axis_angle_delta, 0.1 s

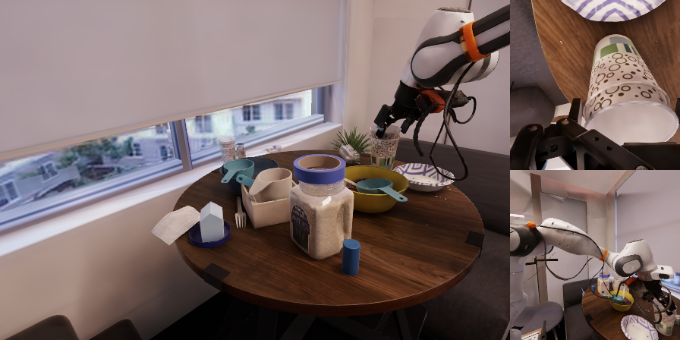R 658 -258 120, 37 -13 -92, 37 93 2, 87. Camera 303 626 393, 68 -63 -38, -70 -71 -7

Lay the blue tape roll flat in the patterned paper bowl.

position: 0.1 0.1 0.1; rotation: 0.33 0.80 0.50 0.2
